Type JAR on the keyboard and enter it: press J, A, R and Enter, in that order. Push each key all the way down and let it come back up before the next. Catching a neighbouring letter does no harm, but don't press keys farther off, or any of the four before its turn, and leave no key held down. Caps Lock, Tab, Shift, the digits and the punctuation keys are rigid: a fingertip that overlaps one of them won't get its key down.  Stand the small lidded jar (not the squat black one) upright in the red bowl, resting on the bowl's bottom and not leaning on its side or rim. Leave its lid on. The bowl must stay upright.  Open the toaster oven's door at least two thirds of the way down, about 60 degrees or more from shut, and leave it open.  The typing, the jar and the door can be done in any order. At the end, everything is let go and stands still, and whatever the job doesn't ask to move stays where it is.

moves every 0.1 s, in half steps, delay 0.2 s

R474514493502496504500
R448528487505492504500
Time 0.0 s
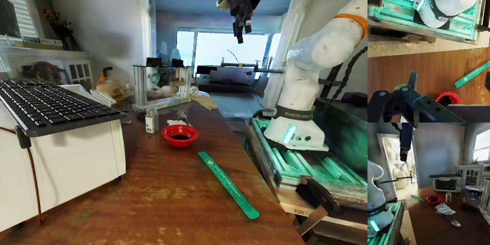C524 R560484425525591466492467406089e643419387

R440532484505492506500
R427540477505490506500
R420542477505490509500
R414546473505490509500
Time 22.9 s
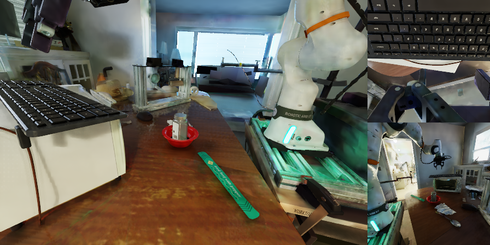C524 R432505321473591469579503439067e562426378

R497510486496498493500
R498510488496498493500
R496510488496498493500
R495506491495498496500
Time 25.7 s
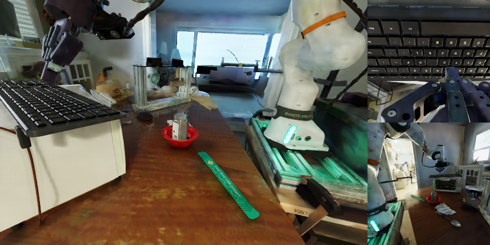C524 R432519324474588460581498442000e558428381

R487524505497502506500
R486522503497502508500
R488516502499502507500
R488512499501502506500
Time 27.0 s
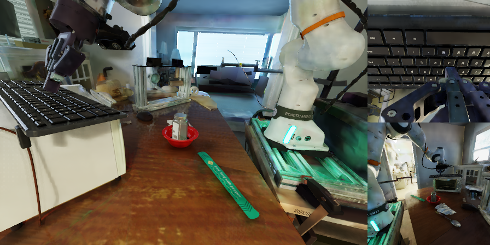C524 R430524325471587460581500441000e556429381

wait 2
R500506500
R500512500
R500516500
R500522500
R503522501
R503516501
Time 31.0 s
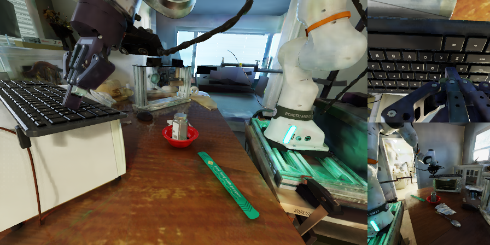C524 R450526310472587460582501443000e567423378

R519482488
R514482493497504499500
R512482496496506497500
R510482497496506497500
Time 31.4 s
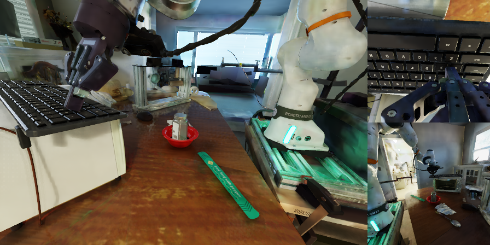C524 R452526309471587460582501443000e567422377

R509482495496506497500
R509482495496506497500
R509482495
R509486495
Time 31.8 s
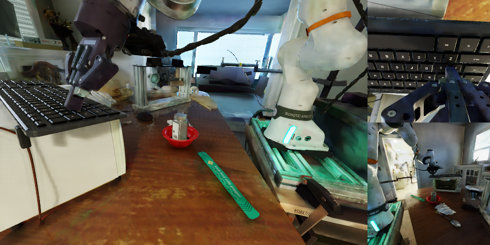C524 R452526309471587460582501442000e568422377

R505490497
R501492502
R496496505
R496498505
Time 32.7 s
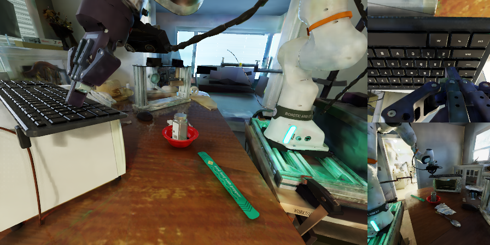C524 R454524308471587460581500441001e570421377

R496498497
R496498497
R496498497
hold
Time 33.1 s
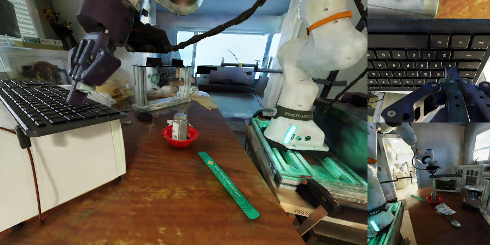C524 R454524308471587460580499441001e570421378

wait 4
R498510501
R497516499
R497520499
R497524499
R497520499
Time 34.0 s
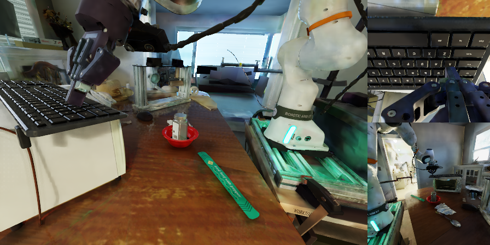C524 R453524308471587460581499441001e569421378

R496514500
R495508498
R495506498
R495506498
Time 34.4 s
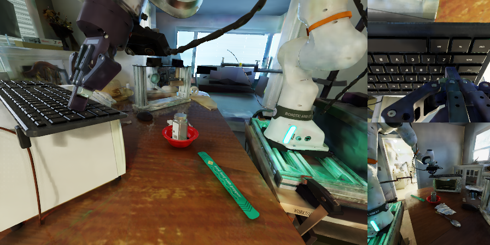C524 R454526308472587460581499441001e569422377

R495506498
R495506498
R496506497
R499504498
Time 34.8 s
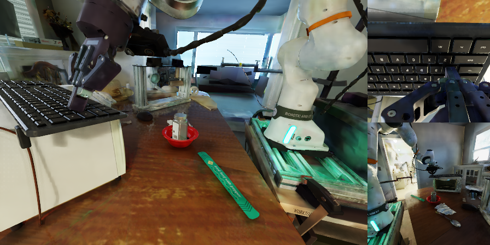C524 R453526308471587460581500441001e568422377

R501504497
R501504497
R502504499
R502504499
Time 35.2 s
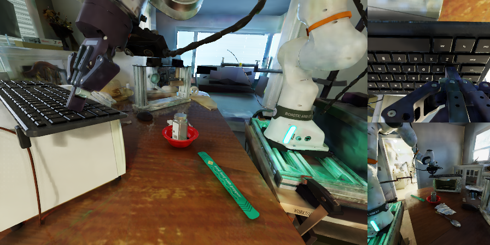C524 R453526308471587460581500441001e568422377

R502504499
R504504498
R504504498
R503504501
R503480501
R503456501
R498442501
R493430504
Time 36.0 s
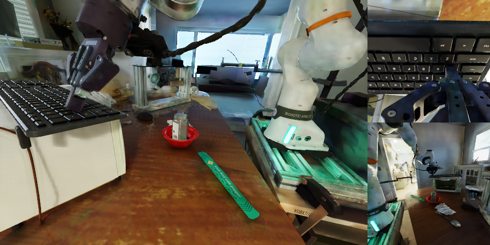C524 R453526308470586459581500441001e568422377

R476442510
R463458520
R455476526
R460486523
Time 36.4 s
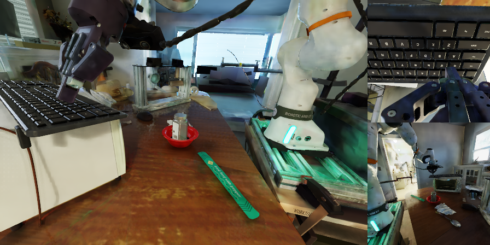C524 R451521307470586458581500441001e568422377

R463496520
R467498515
R471496513
R473494512
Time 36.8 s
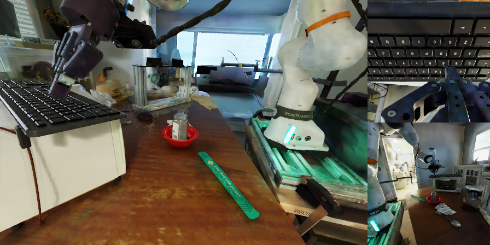C524 R446522310470586458580499440001e565423378

R475490513
R475490513
R476490515
R478488514
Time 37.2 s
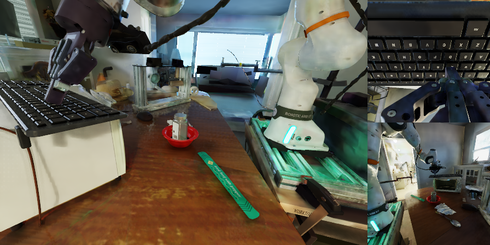C524 R443524310470586458580499440001e563425377

R482484514
R488482511
R492482511
R493484513505496497500
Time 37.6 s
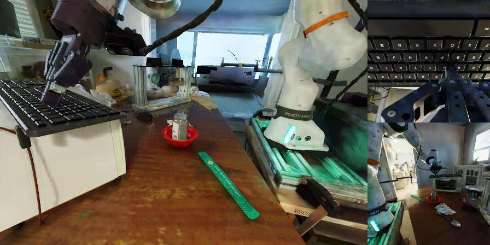C524 R441525310470586458580499440001e561426377

R495484512
R497488506
R499492503
R502496499
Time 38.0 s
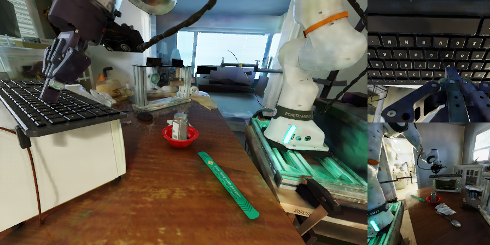C524 R440523312471587459581500442001e561426378

R504498498
hold
hold
hold
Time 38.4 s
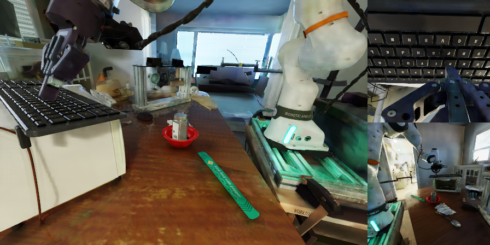C524 R440523312471587460581500442001e561426378

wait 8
R501506502
R501512502
R501518502
R501524502
R501524502
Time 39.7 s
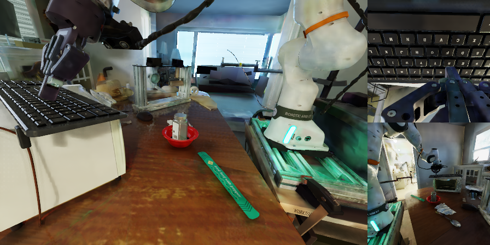C524 R440523312471587460581499441001e561426378

R498520501
R494516501
R491512500
R490512498
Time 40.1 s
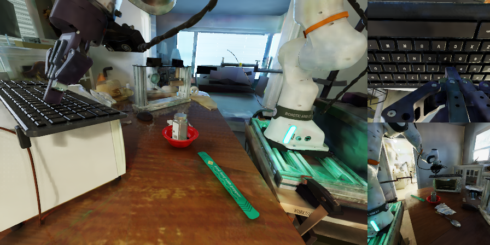C524 R441525312472587460581499442001e561426378

R490510498
R493508499
R495506498
R499504498
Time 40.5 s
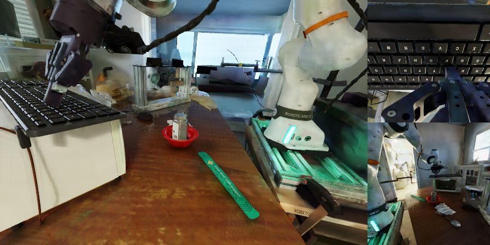C524 R441526312472587460581499441001e560427378

R499504498
R501504497
R501504497
R501504497
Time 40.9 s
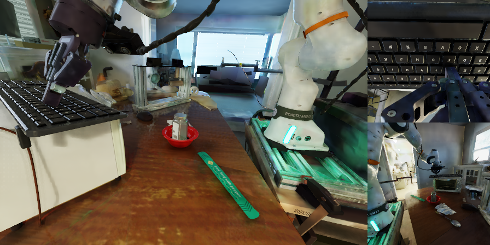C524 R440526312471587460581500441001e560427378

R501504497
R501504497
R501504497
R502504499
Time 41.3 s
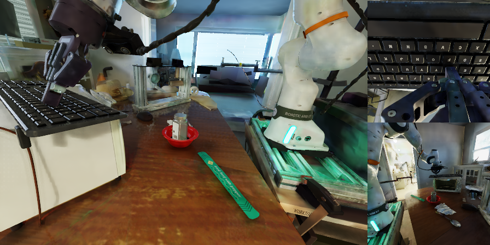C524 R440526312471587460581500441001e560427377

R502504499
R502480499
R502456499
R496442502
R493428508
R474438532
R455450555
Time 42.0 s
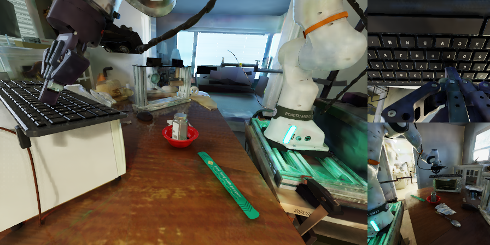C524 R439524311471586459581500442001e560427378

R449464565
R436476572
R428484569
R423486568
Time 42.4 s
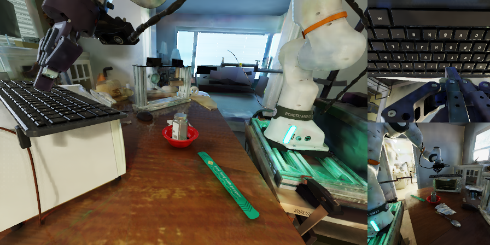C524 R434520317470586459581499441001e559428380

R438484550
R437482551
R436480554
R435480557
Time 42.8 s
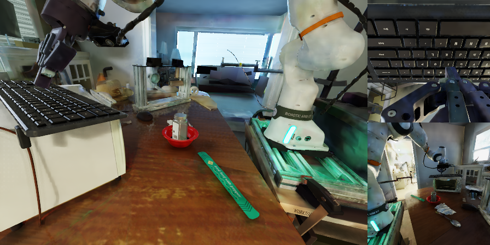C524 R424522327471586459580499441001e553432382

R440480554
R448486548
R457490538
R465490532
